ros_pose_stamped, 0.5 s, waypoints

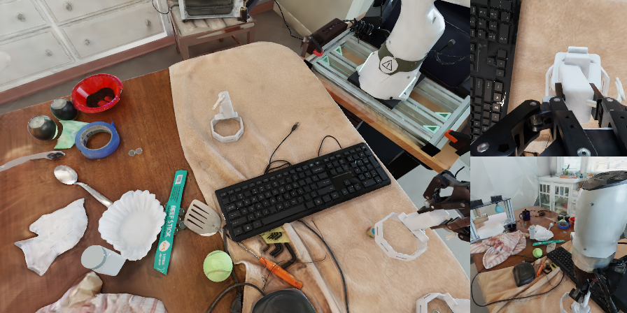R 409 287 165, -1 -10 -99, 20 97 -10, 28. Camera 772 128 638, -32 -34 -88, -74 67 1
pose: {position: {x: 0.4093, y: 0.2874, z: 0.1653}, orientation: {x: 0.101, y: 0.993, z: -0.052, w: 0.002}}
gripper: {position: 0.0278}

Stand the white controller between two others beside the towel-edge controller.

pose: {position: {x: 0.4258, y: 0.3542, z: 0.1409}, orientation: {x: 0.151, y: 0.986, z: -0.070, w: -0.005}}
gripper: {position: 0.0003}
